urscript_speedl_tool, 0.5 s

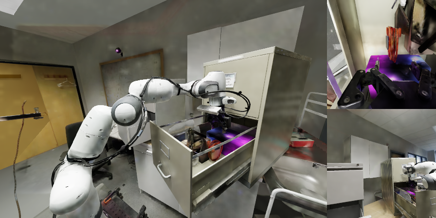R 323 295 589, 13 99 2, -42 4 90, 70. Camera 639, -1 24 97, 100 5 0

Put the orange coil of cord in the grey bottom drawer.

speedl(in_tool([-0.002, 0.000, 0.001, 0.00, 0.01, 0.00]), a=5)
rq_move(41)
